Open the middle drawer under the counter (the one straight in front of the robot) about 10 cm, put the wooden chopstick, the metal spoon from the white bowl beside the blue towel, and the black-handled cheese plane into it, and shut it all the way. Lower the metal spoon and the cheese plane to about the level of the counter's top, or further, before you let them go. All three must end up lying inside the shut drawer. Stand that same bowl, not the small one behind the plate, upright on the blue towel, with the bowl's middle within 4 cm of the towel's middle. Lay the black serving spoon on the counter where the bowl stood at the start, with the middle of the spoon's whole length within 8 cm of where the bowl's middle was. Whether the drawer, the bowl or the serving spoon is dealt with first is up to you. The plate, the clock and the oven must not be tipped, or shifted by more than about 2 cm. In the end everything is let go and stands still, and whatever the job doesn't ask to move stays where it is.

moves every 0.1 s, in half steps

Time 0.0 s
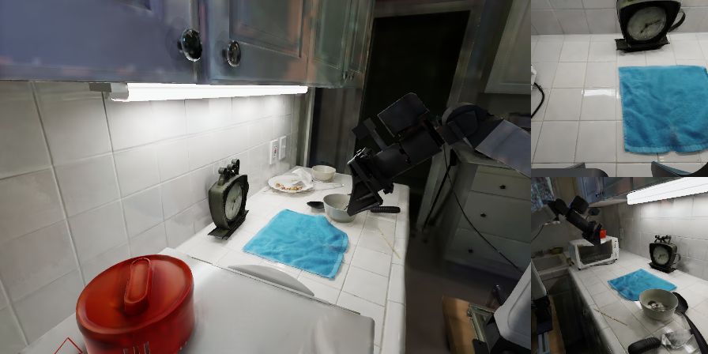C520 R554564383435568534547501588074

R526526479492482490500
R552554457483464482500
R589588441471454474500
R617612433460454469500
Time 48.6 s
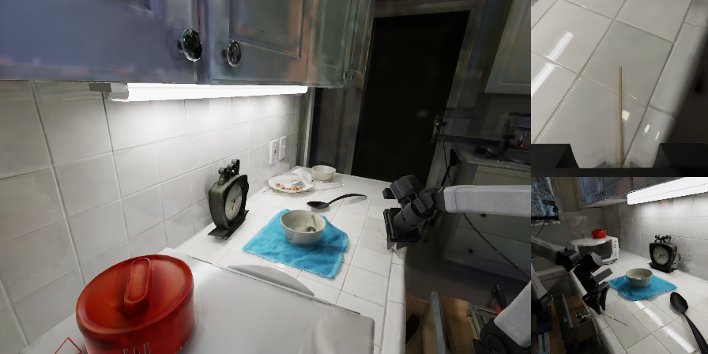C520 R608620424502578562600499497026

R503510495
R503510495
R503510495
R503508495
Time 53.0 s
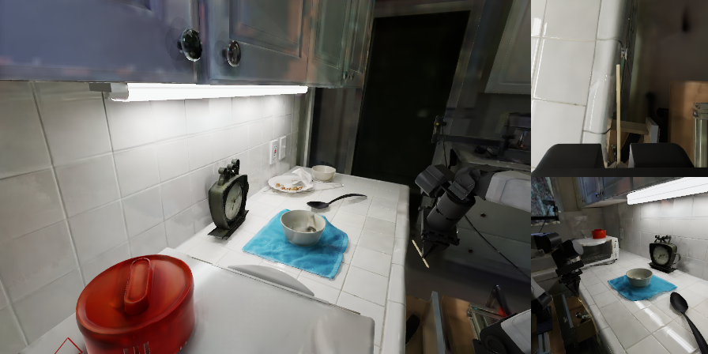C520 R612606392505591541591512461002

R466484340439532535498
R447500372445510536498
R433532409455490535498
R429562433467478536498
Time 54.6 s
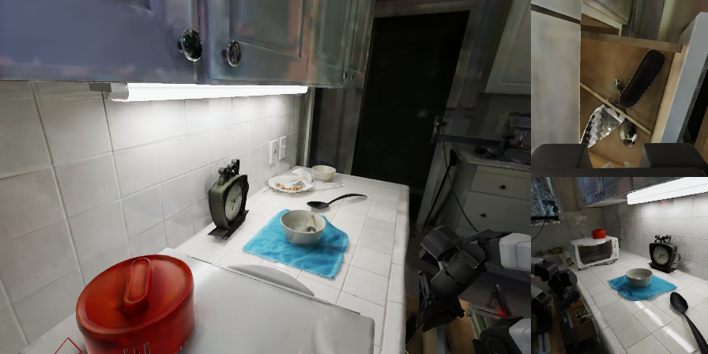C520 R601637367472594516589532469013

hold
hold
hold
hold
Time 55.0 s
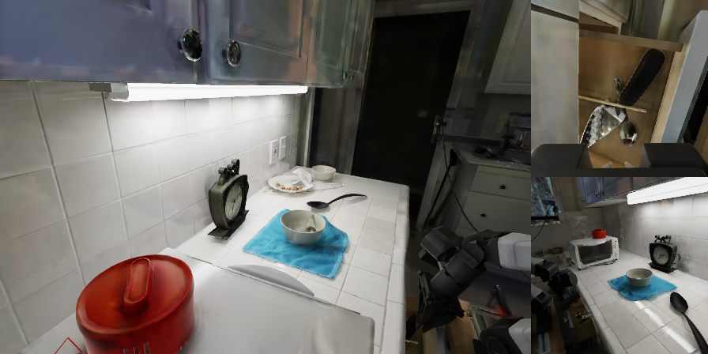C520 R601637367471595515589532469013

hold
R499496502
R499496502
R499496502
R499496502
R499496502
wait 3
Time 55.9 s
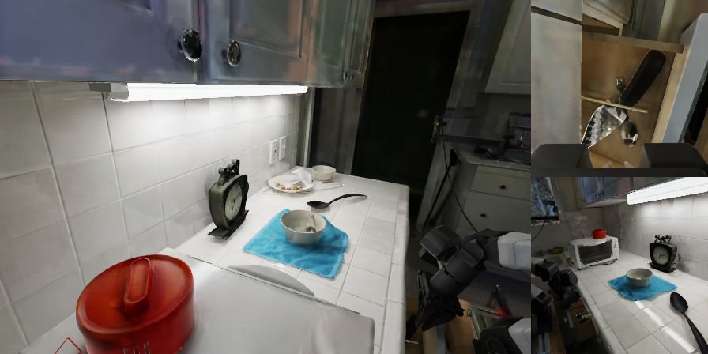C520 R601637367471594516589533469013

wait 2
R532478487492484490500
R562454478481470481500
R592452502488480482500
R608468520497492486500
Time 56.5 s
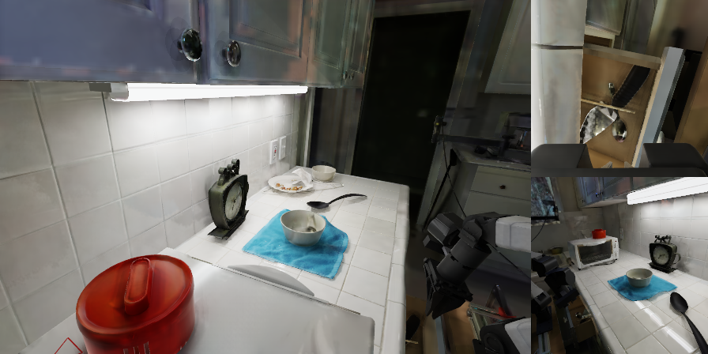C520 R610630371476596513591527469013

R612510525503508495493
R600532529509516501493
R570564543515508510494
R543592554520500518500
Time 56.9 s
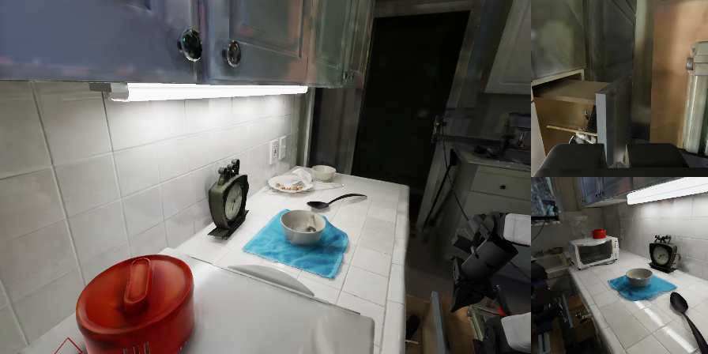C520 R626634376478596518585528456000

R506594547516492523500
R482576543518490528500
R456538550527494532500
R438512555532498540500
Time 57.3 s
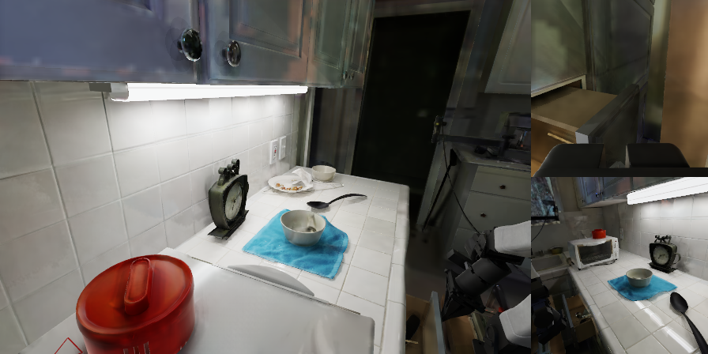C520 R624645380465591520581540458000

R418494564538500548500
R398480579548500562500
R389478578547496567500
R392478571544492564500
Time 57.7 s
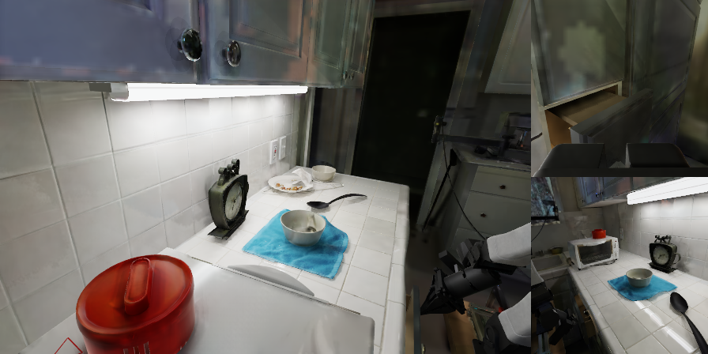C520 R612646387445578532570563466000

R412482555531494551500
R431488541523496539500
R447496516509496527500
R454504497500496522500
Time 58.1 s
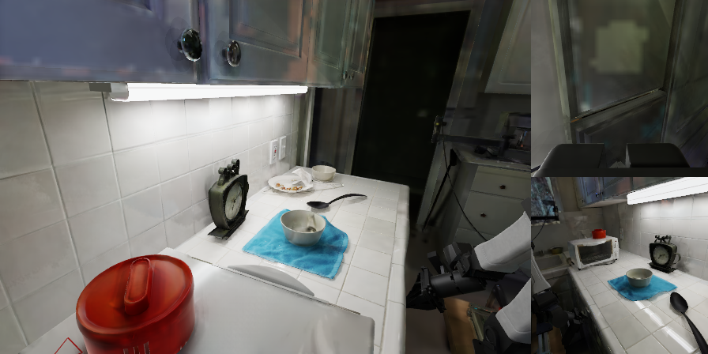C520 R603646392434566536559575472000

R468504491497496515500
R477504485498498511500
R500500500500500500500
R500500500
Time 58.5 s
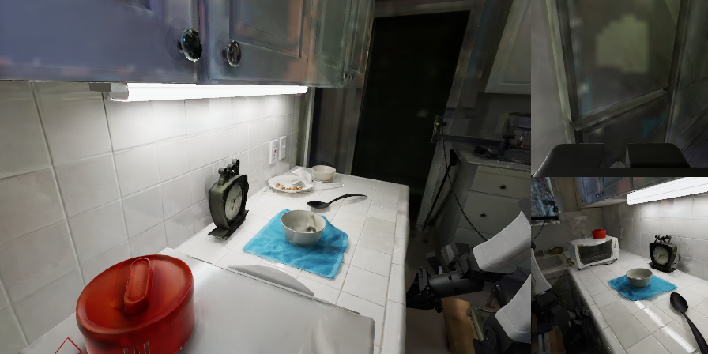C520 R602646392432564535557577471000

R506496506
R502496504
R502496504
hold
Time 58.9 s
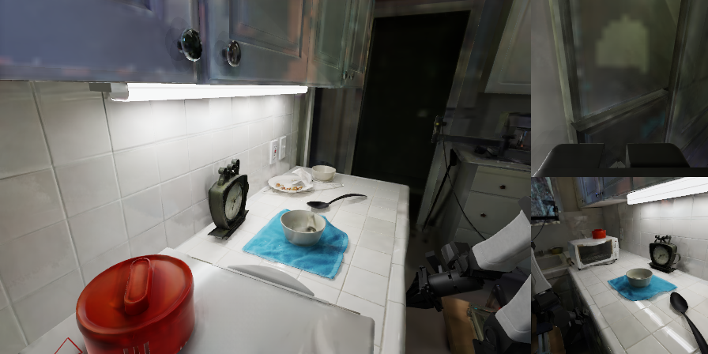C520 R602646393432565535558576471000

hold
hold
R521488468483500504500
R537478436465500506500
R564454456464516496500
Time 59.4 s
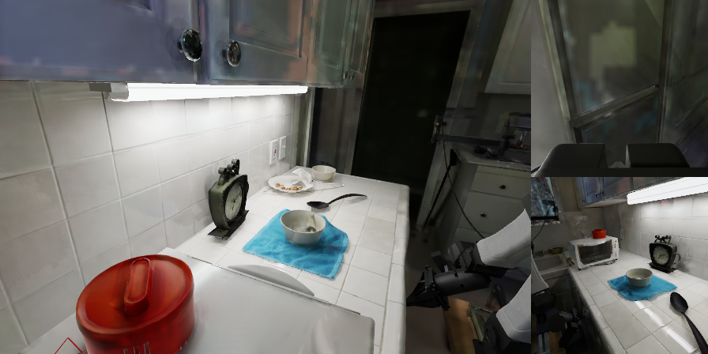C520 R607643392433567533556574464000

R574436479469528485500
R579408530480538472500
R582396568487544465500
R566394605492542464514
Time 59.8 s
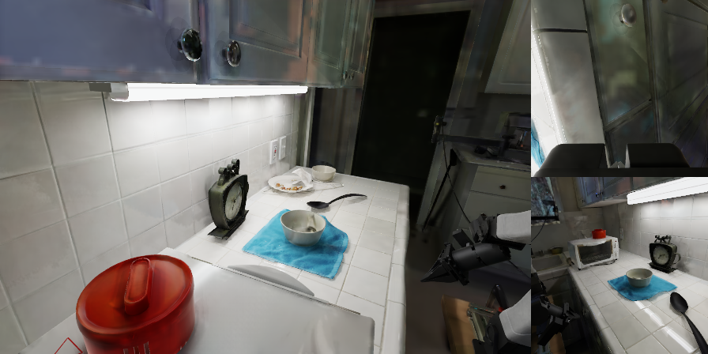C520 R620626401449574543558567453000

R551400626496540466506
R515420641497534472509
R491440654498530477500
R467462657502532482516
